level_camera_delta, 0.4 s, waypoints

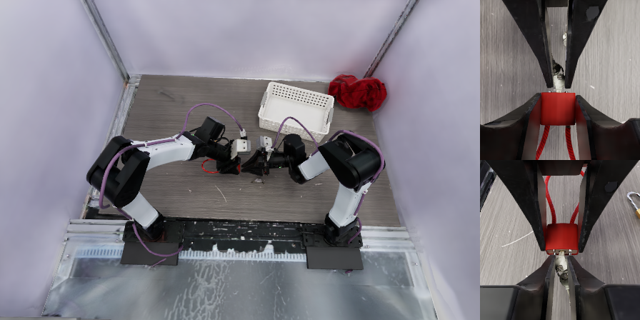R 33 829 418, -99 14 -2, -1 5 100, 15. L 8 827 419, 78 62 -4, -1 -5 -100, 34. Camera 909, 2 88 48, 100 -2 0

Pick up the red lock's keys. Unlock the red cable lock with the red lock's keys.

R514505500502502500494 L499504500495499501493
